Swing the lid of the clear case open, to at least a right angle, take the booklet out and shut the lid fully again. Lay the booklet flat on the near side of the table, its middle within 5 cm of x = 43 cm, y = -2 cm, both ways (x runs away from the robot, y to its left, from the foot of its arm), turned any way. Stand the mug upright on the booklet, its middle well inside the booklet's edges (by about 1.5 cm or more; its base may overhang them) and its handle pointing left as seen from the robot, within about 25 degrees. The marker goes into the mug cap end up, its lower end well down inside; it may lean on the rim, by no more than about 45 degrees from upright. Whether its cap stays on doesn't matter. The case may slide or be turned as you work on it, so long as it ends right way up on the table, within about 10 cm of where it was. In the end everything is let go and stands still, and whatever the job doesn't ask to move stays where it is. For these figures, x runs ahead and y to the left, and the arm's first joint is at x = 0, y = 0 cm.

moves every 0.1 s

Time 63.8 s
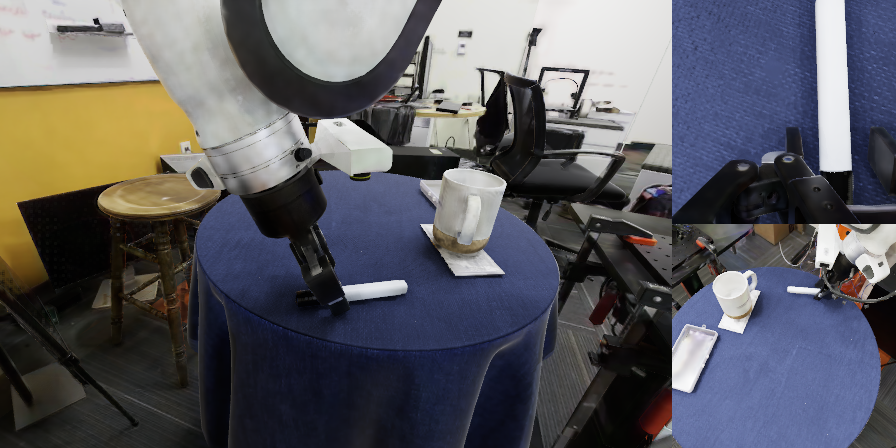C527 R502569331540591510524500403044e576442328

R501499500500499500460
R501499500499499500466
R501499499499500500476
R501499499499500500484
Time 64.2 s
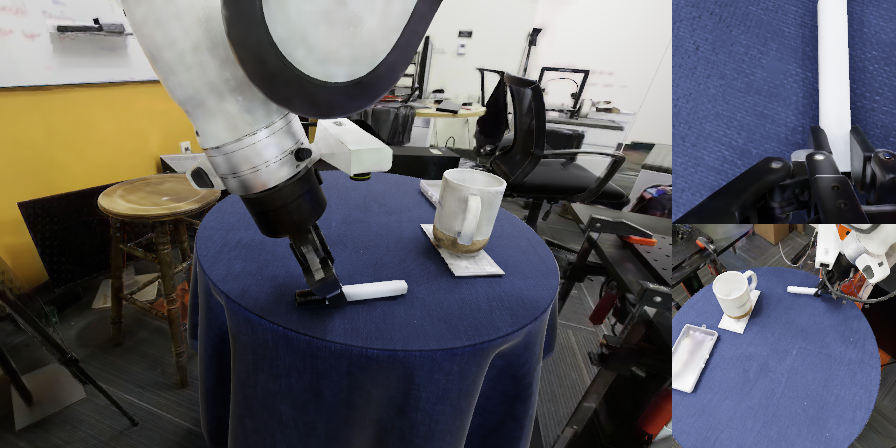C527 R502569331540591511525501403017e576442328

R501499499499500500484
R501499499499500500484
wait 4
R501491499
R501482499
R503463500499499501490
R506447501498498503490
R519433507494493510490
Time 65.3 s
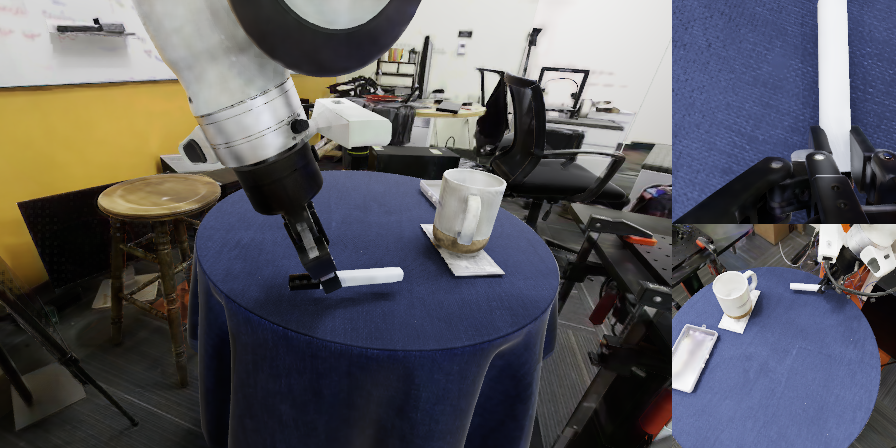C527 R500561331536593510526500403017e580436329

R531425513490489516490
R542422518486486523490
R552421520484485526490
R561424520483485528490
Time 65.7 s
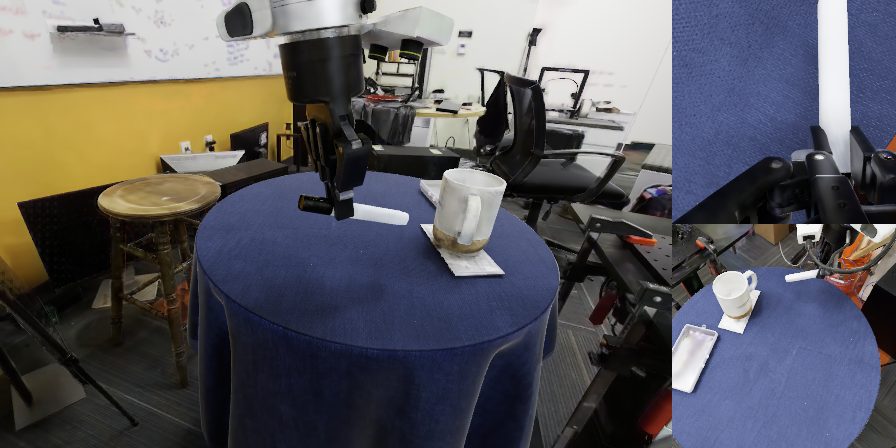C527 R503540337514599500539495408017e597415334

R566428520483484529490
R571437523483484531490
R570447525484484531490
R557464519489488523490
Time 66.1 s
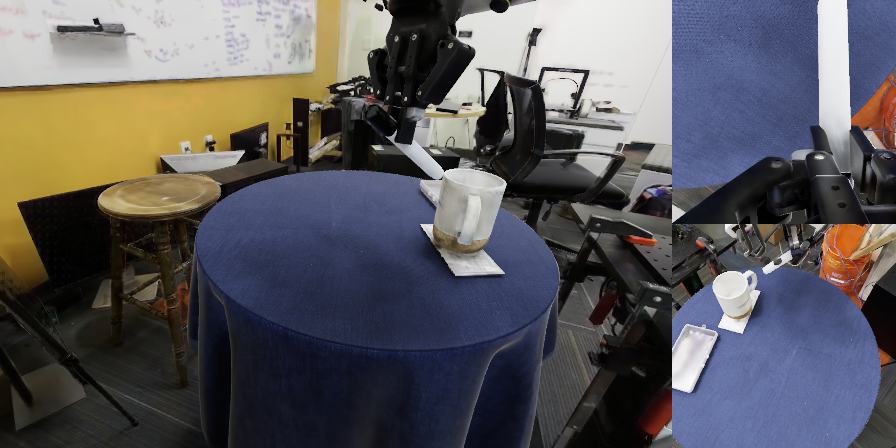C527 R518522346487597481555491417017e625398337

R555475521491489523490
R553481522490488524490
R550485523490489523490
R548487524491490522490
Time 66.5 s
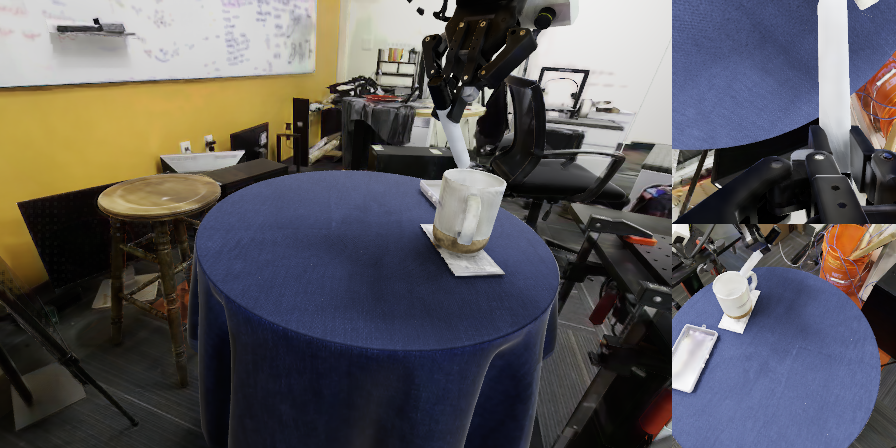C527 R533518354470590468565495424017e642394336

R537487516492492517490
R527487507493493514490
R514488499495495509490
R505490495497497506490
